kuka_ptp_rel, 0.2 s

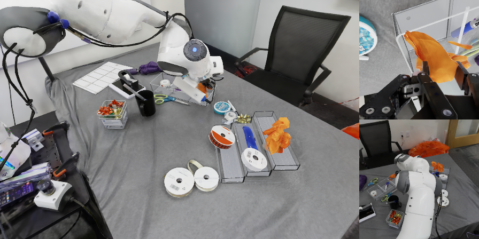R joints -31 55 23 -81 37 149 -63, 800 -112 114, 48 45 -75, -29 89 35, 39. Camera 275 -732 627, 39 63 -67, 82 -57 -6

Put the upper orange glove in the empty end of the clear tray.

PTP_REL {A1 -0.22, A2 0.03, A3 0.29, A4 -0.08, A5 -0.32, A6 0.13, A7 0.14}
GRIP(0.3)
